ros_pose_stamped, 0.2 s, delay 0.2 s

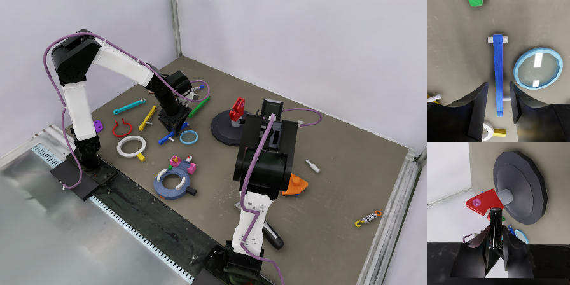R 407 -66 120, 68 49 -55, -50 -24 -83, 18. L 296 191 20, 31 -2 -95, -5 -100 0, 36. Camera -230 -399 776, 54 42 -73, 60 -80 -1
right_pose: {position: {x: 0.4066, y: -0.0656, z: 0.1199}, orientation: {x: -0.764, y: 0.439, z: -0.196, w: 0.431}}
right_gripper: {position: 0.0180}
left_pose: {position: {x: 0.2956, y: 0.1911, z: 0.0200}, orientation: {x: 0.988, y: -0.025, z: 0.155, w: 0.006}}
left_gripper: {position: 0.0355}

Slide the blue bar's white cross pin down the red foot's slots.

right_pose: {position: {x: 0.4066, y: -0.0656, z: 0.1200}, orientation: {x: -0.764, y: 0.439, z: -0.196, w: 0.431}}
right_gripper: {position: 0.0000}
left_pose: {position: {x: 0.2964, y: 0.1906, z: 0.0179}, orientation: {x: 0.988, y: -0.025, z: 0.155, w: 0.015}}
left_gripper: {position: 0.0348}
